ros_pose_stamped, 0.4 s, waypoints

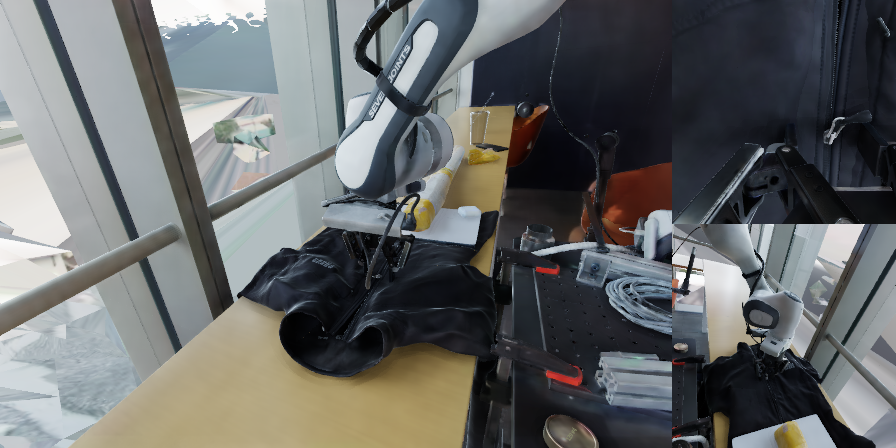R 578 31 27, 0 0 -100, 100 4 0, 48. Camera 357 552 408, 47 -78 -42, -87 -48 -9
pose: {position: {x: 0.5784, y: 0.0311, z: 0.0268}, orientation: {x: 0.694, y: 0.720, z: -0.001, w: 0.002}}
gripper: {position: 0.0482}

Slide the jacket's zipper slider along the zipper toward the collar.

pose: {position: {x: 0.5781, y: 0.0327, z: 0.0703}, orientation: {x: 0.695, y: 0.719, z: 0.000, w: 0.001}}
gripper: {position: 0.0480}
